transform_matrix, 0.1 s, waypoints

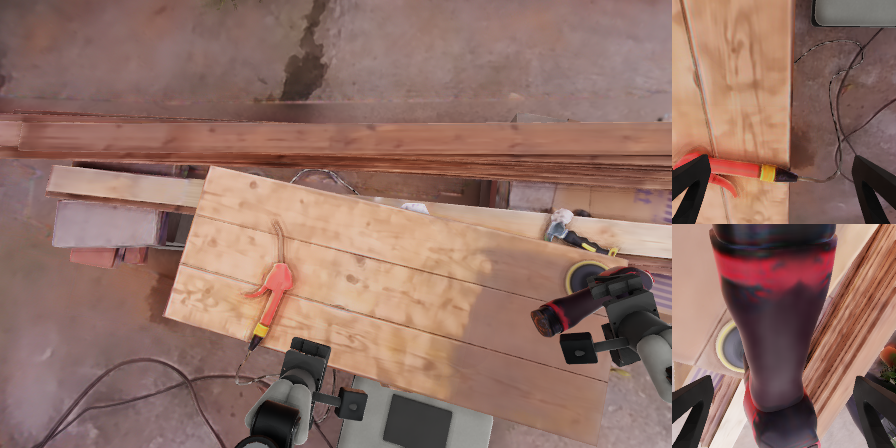R 556 -154 904, 33 16 -93, 75 55 37, 88. L 306 295 901, 1 1 -100, -100 0 -1, 89. Camera 488 191 1652, 12 16 -98, 25 -96 -13
right matrix: -0.569 0.751 0.335 0.556 0.820 0.550 0.161 -0.154 -0.063 0.366 -0.928 0.904; gripper: 0.088
left matrix: 0.004 -1.000 0.012 0.306 -1.000 -0.004 0.006 0.295 -0.005 -0.012 -1.000 0.901; gripper: 0.089

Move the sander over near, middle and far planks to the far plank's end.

right matrix: -0.557 0.758 0.339 0.546 0.827 0.543 0.145 -0.165 -0.074 0.362 -0.929 0.942; gripper: 0.090
left matrix: 0.005 -1.000 0.016 0.305 -1.000 -0.005 0.005 0.295 -0.005 -0.016 -1.000 0.900
